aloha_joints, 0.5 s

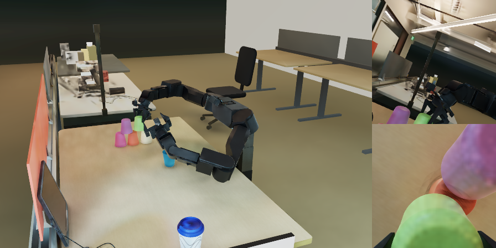R joints -104 62 96 -100 -97 -6 65, 602 -284 159, 43 27 -86, 53 -85 -1, 62. L joints 63 -40 -54 82 115 -41 -15, 619 111 294, 19 -86 47, -93 0 37, 99. Torso joints 180. Base. Camera 1053 1737 878, -34 -88 -34, -93 36 0
[1.104, -0.702, -0.936, 1.438, 2.002, -0.723, -0.264, 0.99, -1.813, 1.083, 1.674, -1.746, -1.698, -0.105, 1.130, 0.62, 0.180, 0.000, 0.000, 0.000]

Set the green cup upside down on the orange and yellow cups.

[1.104, -0.702, -0.936, 1.438, 2.002, -0.723, -0.264, 1.00, -1.800, 1.083, 1.674, -1.746, -1.689, -0.106, 1.130, 0.57, 0.180, 0.000, 0.000, 0.000]
